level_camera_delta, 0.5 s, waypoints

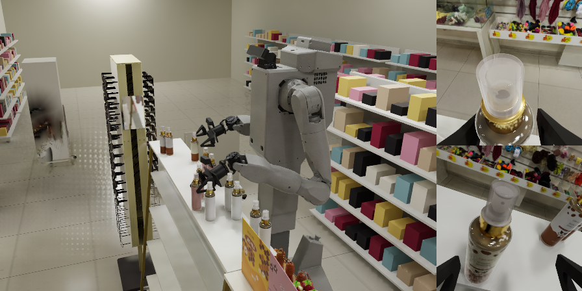R -106 713 2035, -87 36 -34, -45 -30 85, 89. L -93 726 1471, -79 38 -49, -52 0 85, 51. Camera 822, 0 34 94, 100 0 0

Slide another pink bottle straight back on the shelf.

L579498558499490501502
